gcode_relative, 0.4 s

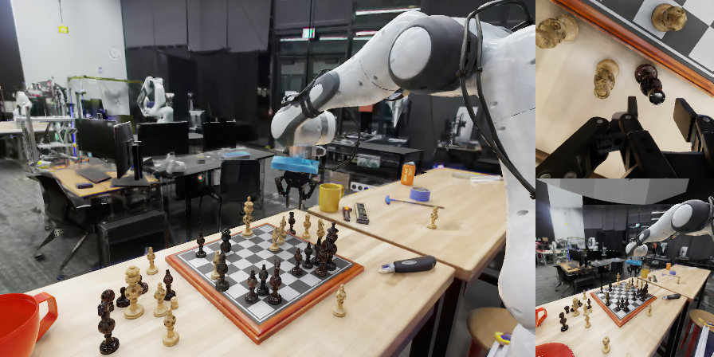R 643 -208 102, 4 -2 -100, 87 50 2, 36. Camera 38 477 419, 71 -66 -25, -67 -74 4

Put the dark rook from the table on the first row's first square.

G91 G1 X-0.1 Y-0.2 Z-1.7 A0.0 B0.0 C0.0 S35.9
